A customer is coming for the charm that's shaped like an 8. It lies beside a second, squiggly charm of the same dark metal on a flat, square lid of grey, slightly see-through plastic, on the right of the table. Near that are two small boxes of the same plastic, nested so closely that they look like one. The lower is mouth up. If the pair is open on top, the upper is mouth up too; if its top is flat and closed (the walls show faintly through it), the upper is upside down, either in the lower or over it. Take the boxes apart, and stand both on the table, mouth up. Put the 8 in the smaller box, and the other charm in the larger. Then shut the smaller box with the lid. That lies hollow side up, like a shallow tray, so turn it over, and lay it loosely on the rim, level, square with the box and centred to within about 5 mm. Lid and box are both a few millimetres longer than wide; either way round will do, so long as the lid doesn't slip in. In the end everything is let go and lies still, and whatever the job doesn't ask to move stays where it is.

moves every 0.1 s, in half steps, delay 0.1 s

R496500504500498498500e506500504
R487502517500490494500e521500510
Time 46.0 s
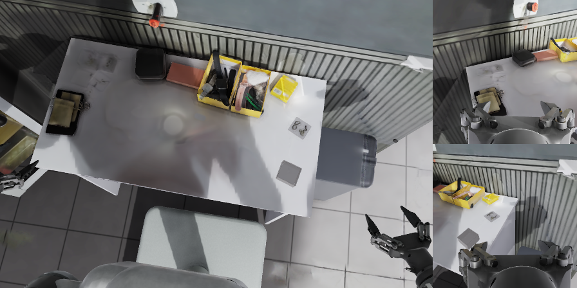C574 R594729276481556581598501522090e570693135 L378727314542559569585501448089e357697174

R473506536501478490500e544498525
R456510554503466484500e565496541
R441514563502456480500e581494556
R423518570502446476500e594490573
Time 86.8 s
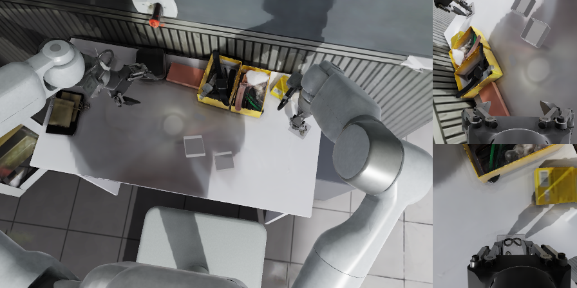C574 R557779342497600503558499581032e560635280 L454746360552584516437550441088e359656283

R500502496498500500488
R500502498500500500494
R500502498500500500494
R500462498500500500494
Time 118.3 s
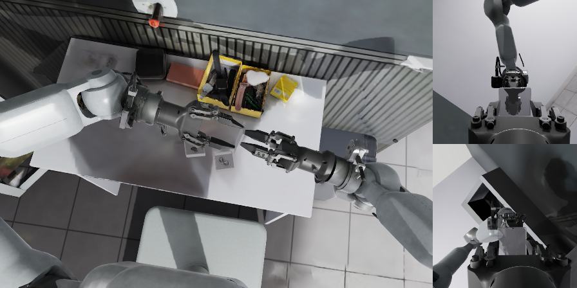C574 R509689307407482532514564576049e607642224 L512690308595516473470575441054e362664289

R500500500500500500527
R500500500500500500520
R500500500500500500505
hold
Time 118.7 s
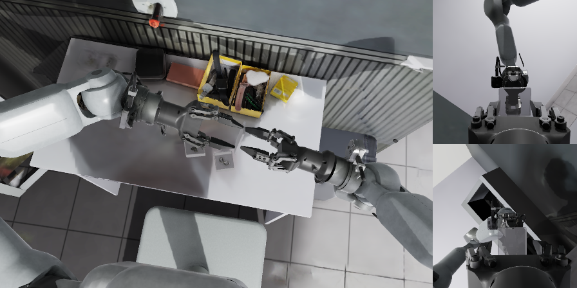C574 R509689307407482532514564576075e607642224 L512690308595516473470575441054e362664289

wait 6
R506502498e500500500
R520504494e500498496
R526504494e500496494
R516502499e500498496
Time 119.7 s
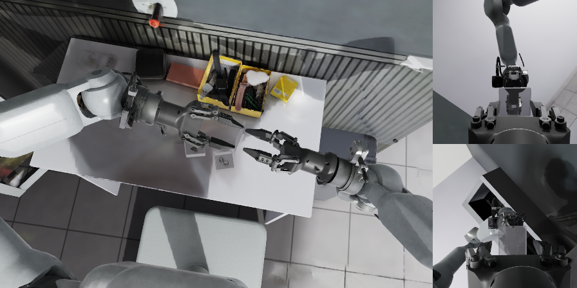C574 R512690306407482532514564576075e607641223 L512690308595516473470575441054e362664289

R504500500
hold
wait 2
R502498496500498502500e504510498
R501494490500492504500e515532487
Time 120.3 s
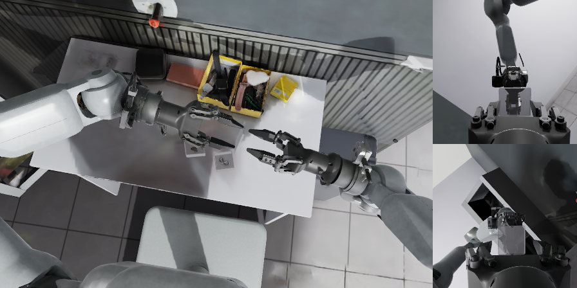C574 R512690306407482532513564576075e608642222 L512690308595516473470575441054e362664289

R505488484503488508500e528562472
R516482479505488510500e534590453
R532484479505490510500e535610435
R553488486507496508500e528624424
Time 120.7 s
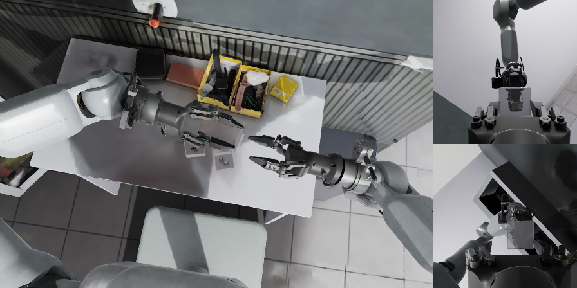C574 R514688300404479521502564577075e613658214 L512690308595516473470575441054e362664289

R571500490506504504500e515626413
R586510495504512502500e503622407
R592516499502516500500e491610408
R594524501496518498500e481588417
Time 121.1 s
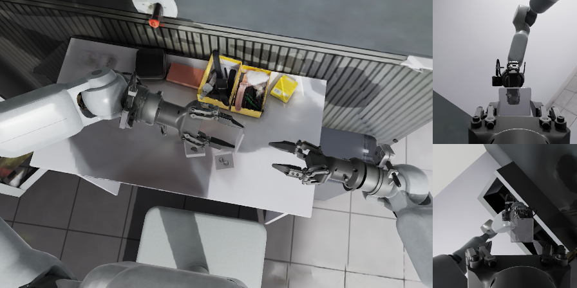C574 R526690298405479522505562578075e615678200 L512690308595516473470575441054e362664289

R576520500496518498500e481568435
R550508500500514498500e485542457
R524504500500506500500e492518481
R508500501
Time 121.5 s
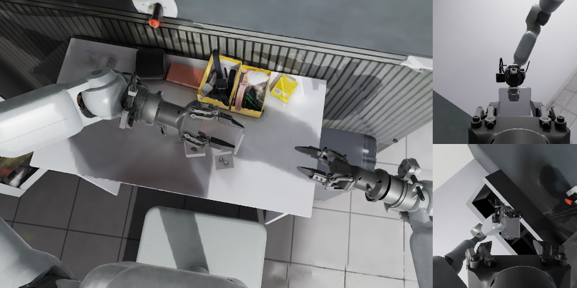C574 R539694298407482532513564576075e612690188 L512690308595516473470575441054e362664289

hold
hold
hold
L504518498503502508500e507498508
L512570495508508525500e528494524
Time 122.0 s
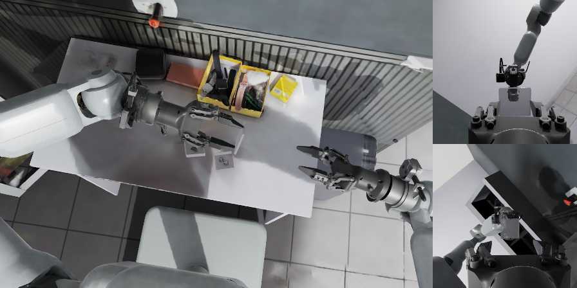C574 R539694298407482532513564576075e612690188 L512692308594518472468574441054e365664291

L518634495518516547500e556490548
L510684503525520564500e583488564
L493708519530520576500e606488570
L475706536537520583500e624490569
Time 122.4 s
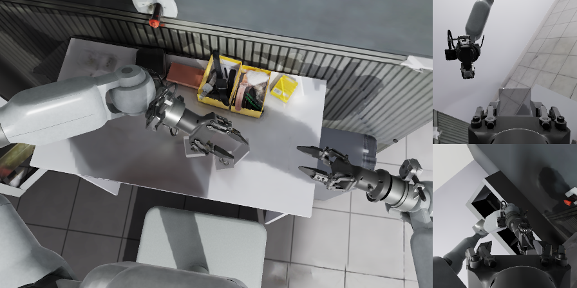C574 R539694298407482532513564576075e612690188 L514728308571562468430560461054e380662301

L462682553541520583500e635494562
L459644565540516577500e638498549
L463602569540510569500e629502534
L473564562536506555500e614504521
